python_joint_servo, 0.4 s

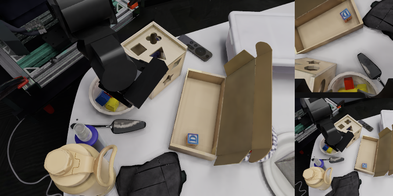R joints -17 104 80 -51 -19 -17, 351 -66 133, 33 23 -91, 8 -97 -22, 49. Camera 563 -229 582, -30 34 -89, 75 67 0
arm.servo_j([-0.303, 1.820, 1.400, -0.887, -0.325, -0.299])
arm.gripper.move(0.049)

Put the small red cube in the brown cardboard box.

arm.servo_j([-0.354, 1.758, 1.139, -0.690, -0.407, -0.534])
